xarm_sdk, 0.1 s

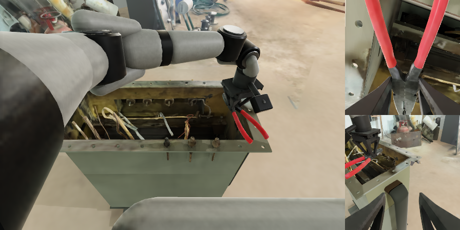R 370 -440 782, 69 71 -17, 72 -70 0, 41. L 479 -143 704, 5 -2 -100, -29 96 -3, 32. Base. Camera 63 59 1086, 70 0 -72, 1 -100 0
right.set_servo_cartesian([369.8, -440.1, 782.3, -178.8, -80.1, 44.6])
right.set_gripper_position(386)
left.set_servo_cartesian([478.9, -142.8, 704.4, -178.2, 2.6, -163.1])
left.set_gripper_position(299)
base.move(0.0, 0.0, 0.0)

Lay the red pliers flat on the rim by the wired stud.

right.set_servo_cartesian([369.8, -440.1, 782.3, -178.2, -80.0, 44.0])
right.set_gripper_position(399)
left.set_servo_cartesian([467.6, -160.6, 694.9, -179.4, 2.4, -168.2])
left.set_gripper_position(0)
